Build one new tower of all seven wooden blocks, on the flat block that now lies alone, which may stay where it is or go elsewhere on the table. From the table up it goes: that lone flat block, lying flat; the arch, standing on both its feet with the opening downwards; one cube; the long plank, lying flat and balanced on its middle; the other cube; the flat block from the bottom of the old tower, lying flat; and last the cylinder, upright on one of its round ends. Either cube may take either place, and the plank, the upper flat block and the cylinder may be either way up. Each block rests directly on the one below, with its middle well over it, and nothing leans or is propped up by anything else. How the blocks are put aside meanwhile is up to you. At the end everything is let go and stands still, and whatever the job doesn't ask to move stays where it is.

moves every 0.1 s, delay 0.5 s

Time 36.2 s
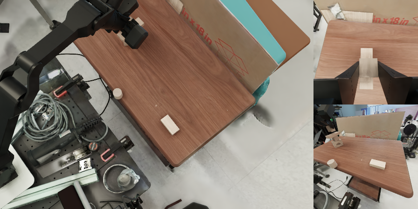C574 R477748385537585538571501429026

R499510500
R500506500
R500503499
R501501500
R501501500499500500526
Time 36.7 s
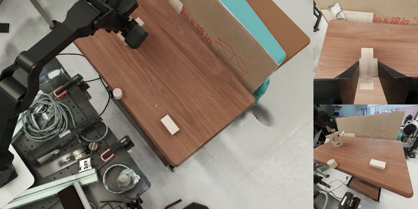C574 R477749385537585538571501429026

R501499499500500500526
R500499499500500500516
hold
R500484500500500500529
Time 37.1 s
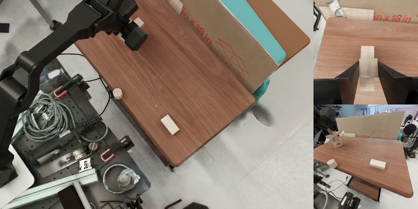C574 R476751385537585538571501429026

R500469499500500500532
R506464483500501499518
R512469467
R510484475
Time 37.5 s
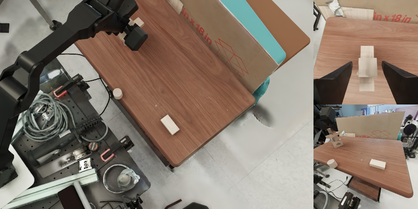C574 R477751385537585538571501429050

R504495491
R498501502
hold
hold
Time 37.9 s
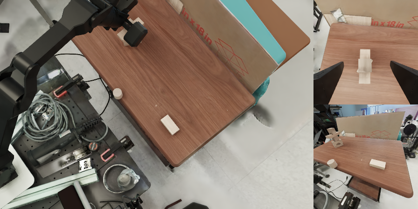C574 R479739380538584538570500429080

hold
hold
R505503495
R516510484500501500500
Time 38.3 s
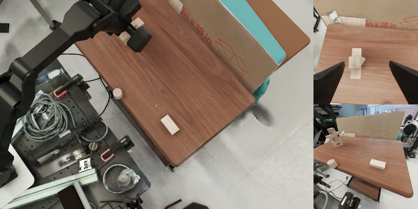C574 R480737378538585538571500429080

R531520467500503500500
R542528450500503500500
R545535435500503499500
R544538424500504499500
R537540417500504499500
R528538416500504498500
